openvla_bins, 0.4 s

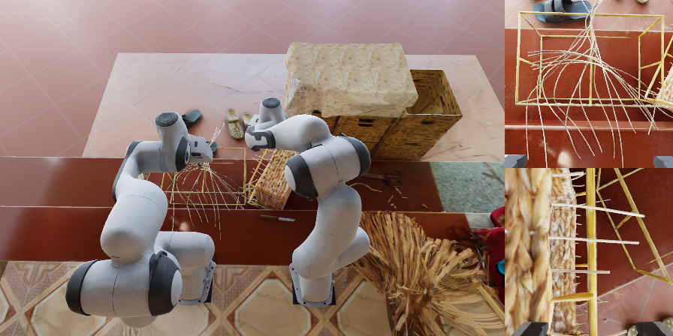R 75 -115 1294, 1 47 88, -90 -38 21, 56. L -246 -16 1071, 2 46 89, 100 -1 -2, 78. Camera 1385, -1 -47 -88

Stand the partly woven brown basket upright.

128 128 128 128 128 128 190 128 128 128 128 128 128 254
